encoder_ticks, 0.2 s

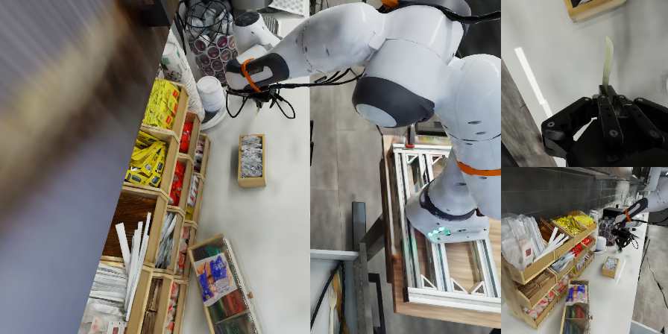R joints 3 33 -37 -105 25 132 57, 555 -322 90, -1 0 -100, 98 -22 -1, 8. Camera 393 352 932, 17 -44 -88, -98 -14 -12
2082,2428,1631,849,2333,3544,2691,8

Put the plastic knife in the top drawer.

2082,2424,1631,846,2333,3544,2690,0
